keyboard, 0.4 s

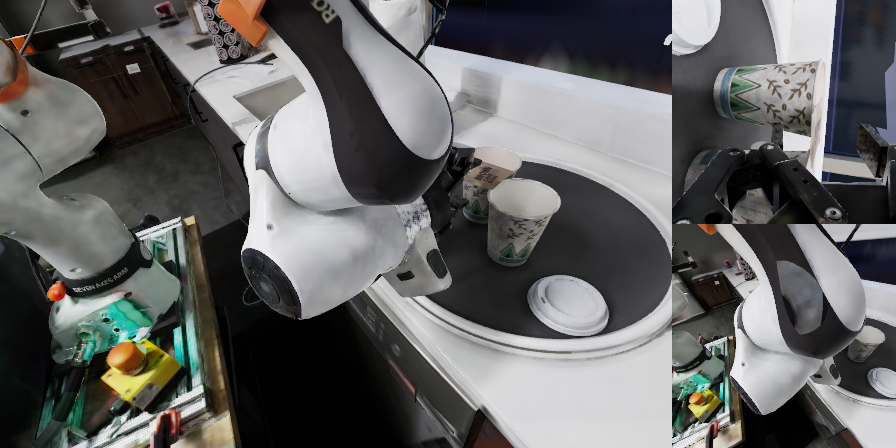R 144 301 392, 67 30 68, 23 -96 19, 60. Camera 447, -10 67 74, 99 15 0

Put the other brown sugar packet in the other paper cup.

> d4 w3
